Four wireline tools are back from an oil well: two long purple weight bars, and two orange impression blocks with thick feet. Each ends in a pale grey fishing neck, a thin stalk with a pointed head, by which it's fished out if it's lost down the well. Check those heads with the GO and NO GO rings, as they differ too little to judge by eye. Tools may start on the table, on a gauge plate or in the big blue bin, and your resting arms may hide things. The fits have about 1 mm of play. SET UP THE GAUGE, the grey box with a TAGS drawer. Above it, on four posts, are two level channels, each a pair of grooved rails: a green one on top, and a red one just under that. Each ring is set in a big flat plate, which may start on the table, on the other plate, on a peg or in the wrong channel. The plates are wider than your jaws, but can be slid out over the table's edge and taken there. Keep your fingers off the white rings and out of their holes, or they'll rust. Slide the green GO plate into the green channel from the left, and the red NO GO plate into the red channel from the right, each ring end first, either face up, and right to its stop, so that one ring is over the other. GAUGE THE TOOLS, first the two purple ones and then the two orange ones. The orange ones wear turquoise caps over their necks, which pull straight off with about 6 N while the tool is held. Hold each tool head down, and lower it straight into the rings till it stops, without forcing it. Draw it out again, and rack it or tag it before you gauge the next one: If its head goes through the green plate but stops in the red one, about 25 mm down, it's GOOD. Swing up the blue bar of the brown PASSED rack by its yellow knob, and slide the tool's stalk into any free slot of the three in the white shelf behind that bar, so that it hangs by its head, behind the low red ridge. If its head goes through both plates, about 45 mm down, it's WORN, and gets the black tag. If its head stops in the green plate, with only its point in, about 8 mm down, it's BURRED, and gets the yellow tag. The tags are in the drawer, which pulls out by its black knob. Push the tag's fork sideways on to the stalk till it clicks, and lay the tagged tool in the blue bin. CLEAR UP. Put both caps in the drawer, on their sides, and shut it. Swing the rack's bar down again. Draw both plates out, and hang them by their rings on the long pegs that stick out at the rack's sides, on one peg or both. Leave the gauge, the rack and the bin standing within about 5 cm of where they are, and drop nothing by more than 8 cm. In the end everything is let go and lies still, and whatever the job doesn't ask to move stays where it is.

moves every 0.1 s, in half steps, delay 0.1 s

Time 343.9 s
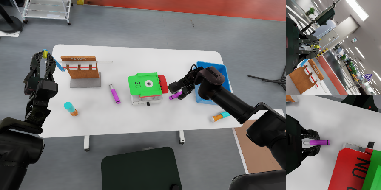C565 R589711345500600500454500589024e632619275 L427631344488500599580559510014e436611195

hold
R496470501501502502490 L503500500500500500522
R494440502503504505490 L503500500500500500522
R492424506506504505490 L500500500500500500519
R498448504505502504490 L497500500500500500508
R487450502507506510490
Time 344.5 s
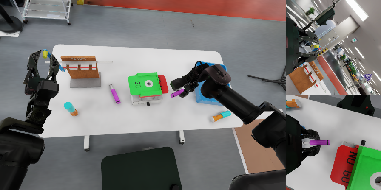C565 R588701345498600502456497590024e636618274 L427631344488500599581558510034e436611195

R480438500509512513490
R472428503510512515490
R481452501507508510490
R478454501508510511490 L511504477497502500500
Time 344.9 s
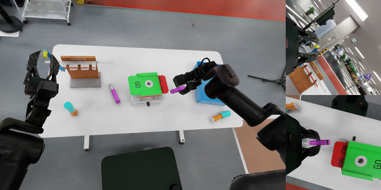C565 R584690345490599509463488592024e640618271 L427631344488500599581558510035e436610194

R468444500509512516490 L524506454
R458434503511512519490 L533512440497504500500
R475458503508508511490 L524514461
R473466500507508513490 L538522480493504497500
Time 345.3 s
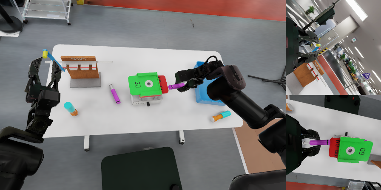C565 R577680345481597515472480594024e642619269 L431631336490501599581558508035e435607189

R464460501508512519490 L558520488494506495500
R454452501511514522490 L572520488494508495500
R472470498507508513490 L546516492496504498500
R470476499505508514490 L549516492495506496500
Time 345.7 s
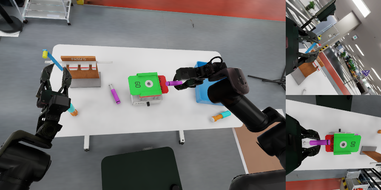C565 R571673345472593523482472594024e642621267 L441635334493505600583556503035e435606187

R465470503507512520490 L562522490492506496500
R456466500508512521490 L574524487492508496500
R473478500505508514490 L549514492497506495500
R474482499503506515490 L546514492497506495500e509514496
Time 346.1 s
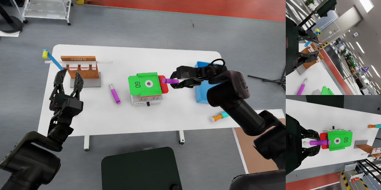C565 R564668345463588529492466594024e640624264 L452639332497510600584554497035e435607186

R471478504505510521490 L560518491494508495500
R463474500506512523490 L573522489493508493500
R477484499505508514490 L545510495495506496500
R476486497504508517490 L545508495495506496500
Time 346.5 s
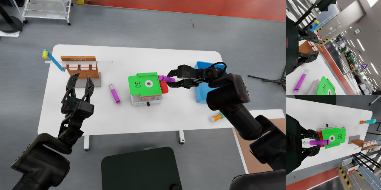C565 R558664346455582535503462593024e637628260 L463643330502514599586551491035e437609186

R470482502505512524490 L559516493494508495500
R469484498502510523490 L563516492493510493500
R470484499503510528490 L563516492491510491500
R467478502504512534490 L567516491491512491500
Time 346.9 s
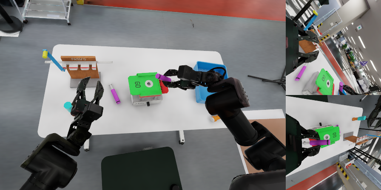C565 R552661346445573541515461591024e634633254 L474647328508519598587547483035e438610187

R479488498501508522490 L549510492494508495500
R480490497502508523490 L543508494494508495500
R473482504504512534490 L554512493490512493500
R473488497501512539490 L559516493487514489500
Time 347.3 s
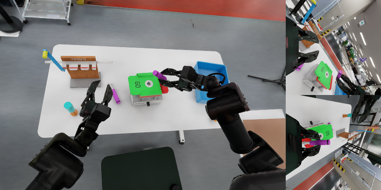C565 R546658346435560546529463588024e630638246 L484650326516525595587541474035e438612188

R479490498500510537490 L555510495490514490500e509514509
R483492500498508538490 L548510495489514491500
R484492502498506538490e497508465 L545508495489512491500
R490496503498506538490e507502475 L538504498490512493500
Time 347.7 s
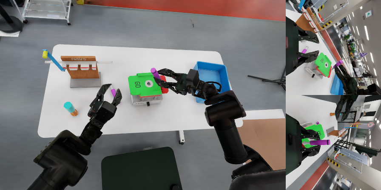C565 R539654345423539550543473586024e624642236 L495654324528532590587532462035e439614190

R494496502498504536490 L538506498489514491500
R494498502497502537490 L530504498490512490500
R491494501496502540490e501500494 L526506499489512491500
R495496503495500538490e509498506 L525506497489512491500
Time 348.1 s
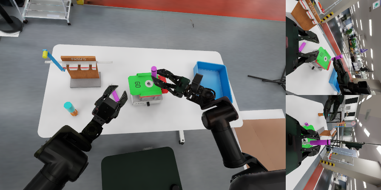C565 R536652345416516551550488586024e623643232 L502656323539538584584522451035e439615193

R496500501497496534490 L523502501490512493500
R494498502500498520490 L520504500490512493500
R498500504e520494515 L516502501490512493500
R502494503e537490518 L508500501494508495500
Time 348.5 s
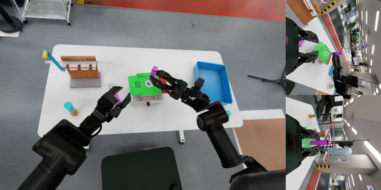C565 R535652345414500551551501586024e622643232 L507657322549542576580512442035e439615196

L508500504495506496500
L514502500491510494500
R501496502 L510500500494508495500
R502496503e525492514 L505498504494508495500
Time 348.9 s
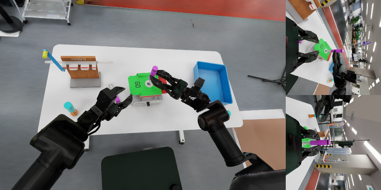C565 R535652345414500550550500586024e626641234 L509658322555544571577506436035e439615199

Re529490516 L512502499490510493500
L505498504495506496500
L502498506
hold
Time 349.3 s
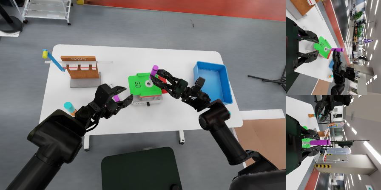C565 R535651346414500550550499586024e629641236 L510658322560546566574500432035e438615201

hold
hold
hold
hold
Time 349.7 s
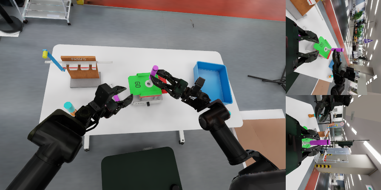C565 R535651346414500550550500586024e629640236 L511658322560546566574500432035e439615201

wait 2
R500510500
R500520500
R500526500
R497522500e505496511
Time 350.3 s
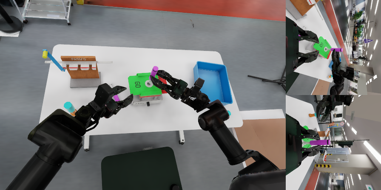C565 R535654346414500551551499586024e629640236 L511658322560545566574500432035e439615201

R497514500e511494512
R499514498
R500514500
R500514500
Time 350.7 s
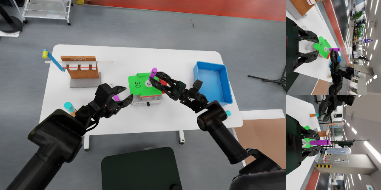C565 R535657346414500551551499586024e630640238 L511658322560545566574500432035e439615201

R499514498
R496514498
R496514498
R496508498e509496509
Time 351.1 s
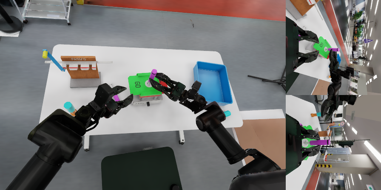C565 R535660346414500551551499586024e629640238 L511658322560545566574500432035e439615201

Re510496507
hold
hold
hold
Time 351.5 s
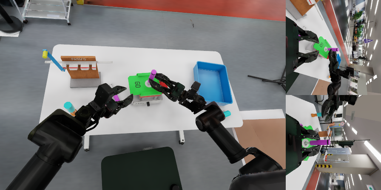C565 R535660346414500551551500586024e630640239 L511658322560545566574500432035e439615201

R500506500
R500512500
R499514498
R498514497
R499514498
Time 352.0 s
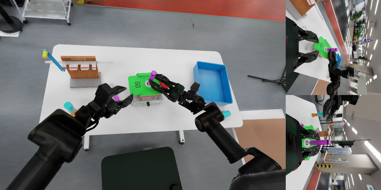C565 R535663346414500551551499586024e629640240 L511658322560545566574500432035e439615201

R497516500e503496510
R497512500e506496508
R499506498
hold
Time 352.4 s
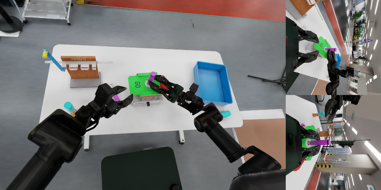C565 R535665346414500551551499586024e629639241 L511658322560545566574500432035e439615201

hold
R499506498
R499512498
R499512498
R497510500
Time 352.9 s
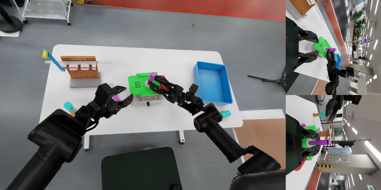C565 R535666346414500551551500586024e629639241 L511658322560545566574500432035e439615201

R498512501
R497510500
R499506498e506496508
R499504498e509496506
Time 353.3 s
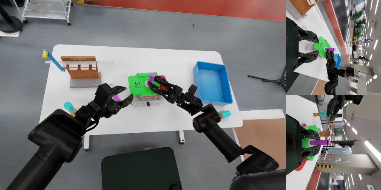C565 R535668346414500551551500586024e628640242 L511658322560545566574500432035e439615201

R499504498
R499504498
R499504498
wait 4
R500494500
R500486500
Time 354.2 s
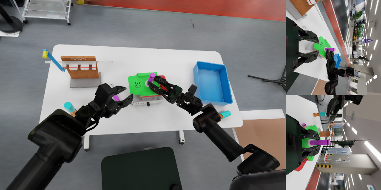C565 R535668346414500551551499586024e629639242 L511658322560545566574500432035e439615201

R502488499
R502490499
R502492503
R502492503
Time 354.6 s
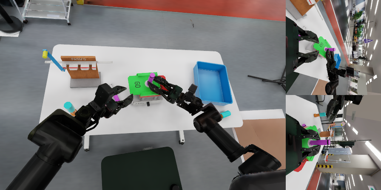C565 R535667346414501550550500586024e630639242 L511658322560545566574500432035e439615201

R502492503
R502492503
R501492502
R501494502
R501496502
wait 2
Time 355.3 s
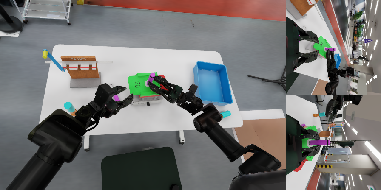C565 R535666346414500550550500586024e630639242 L511658322560545566574500432035e439615201

R502498503
R502500503
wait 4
R498500501
R497498500
R497490500
R499484498
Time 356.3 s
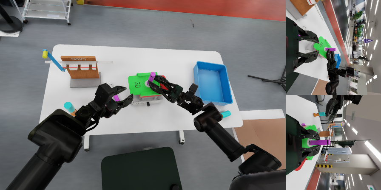C565 R535666346414500550550499586024e630639242 L511658322560545566574500432035e439615201

R503490500
R500494500
hold
hold
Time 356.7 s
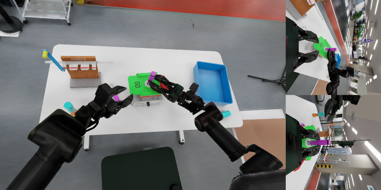C565 R535664346414500550550500586024e631639242 L511658322560545566574500432035e439616201

R500490500 L520522498496492501500
R500480500 L541544495492486503500
R500476500 L552542490491488501500
R500472500 L550540494490486500500
R502470499 L551546496490482500500
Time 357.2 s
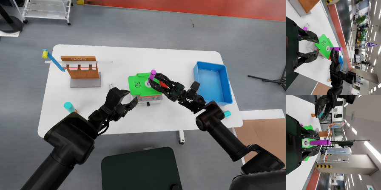C565 R535661346414500550550500586024e632638242 L516666321552550569580498440035e444621202

R502476499 L543530494494490499500
R519470489 L541528493493488500500
R537460476 L537540496488480504500
R556472468 L549536492488484501500
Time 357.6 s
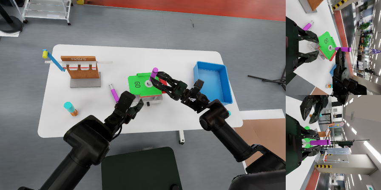C565 R537654345414500550550500586024e637637240 L523675321543556571587497451035e452629204

R561496461 L539524497493486500500
R558510461 L529522496493486500500
R557506459 L528526495490484500500
R561504459 L530530494488482501500
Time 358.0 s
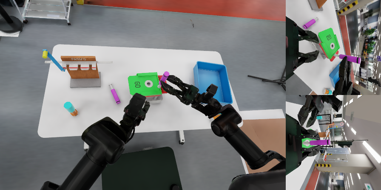C565 R549651338414499551551500586024e647633233 L529680321533560573592496461035e462636205

R545506470 L525522494491488501500
R542508470 L527520493490488500500
R549502465 L524526495488482501500
R555506463 L528524495488478501500
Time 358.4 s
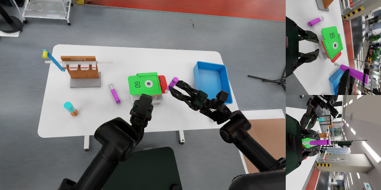C565 R558651332414499550550499586024e654629226 L533685320524566571596495473035e473641207

R550506467 L525524494487478502500
R544506469 L525522494486480500500
R541506471 L522518497488478501500
R536506474e513486471 L519516496488478501500
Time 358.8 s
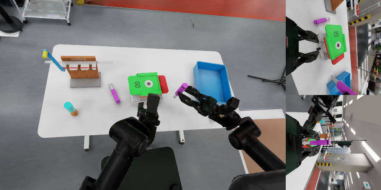C565 R568651326414499551551499586024e660625220 L537689320510572568599496489035e488645208

R533504477e510488473 L520518493486478500500e545502522
R530502481 L517516496487478502500e534500527
R528502480 L511512502489480505500
R524504483 L516508501488480501500
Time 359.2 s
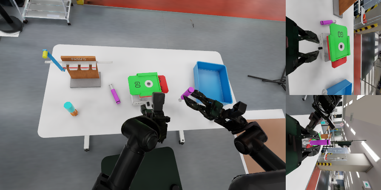C565 R575651321414500551551499586024e663622216 L540693319498578562600498506035e497645212

R521504485 L514508500488480501500
R520504486 L507504503493488500500e490496531
R519504489 L502500503e475498523
R511504492 L491500504
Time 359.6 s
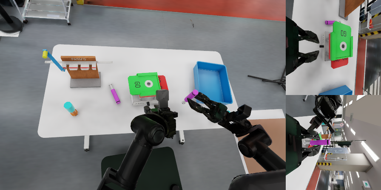C565 R579651319414500550550499586024e665620214 L543694318492582556599499517035e502645216

R510504493 L496502501
R511502492 Le473496514
R511502495 Le464496518
R510502493 L491502504
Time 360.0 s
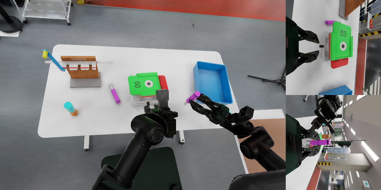C565 R581651317414500551551500586024e666618213 L543694318492582556599499517035e499644218

R511502492
R508504494
R503502498 Le481496511
Le481496511
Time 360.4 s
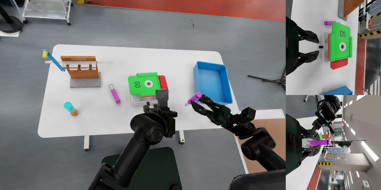C565 R582651316414500550550500586024e666618212 L542694319491582556599499516035e497644219

L496500501
hold
hold
hold
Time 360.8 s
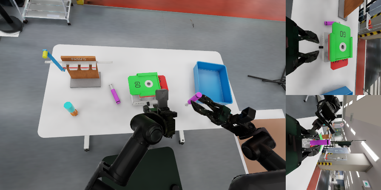C565 R582651316414500550550500586024e666618212 L542694319491582556599500516035e495644220

hold
hold
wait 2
L500516510
L498528518
